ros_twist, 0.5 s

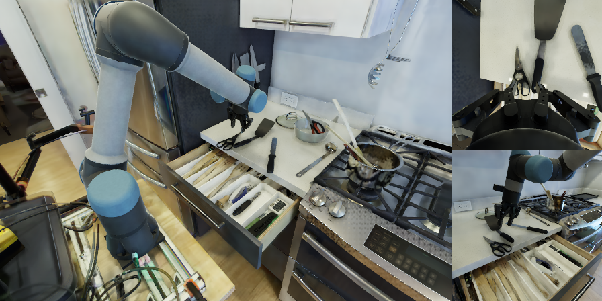R 620 149 112, 8 24 -97, 13 -97 -22, 46. Camera -62 -504 641, 55 60 -58, 72 -69 -3

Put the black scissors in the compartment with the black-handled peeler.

twist: {linear: {x: 0.001, y: 0.106, z: -0.119}, angular: {x: -0.49, y: 0.14, z: 0.18}}
gripper: {position: 0.046}
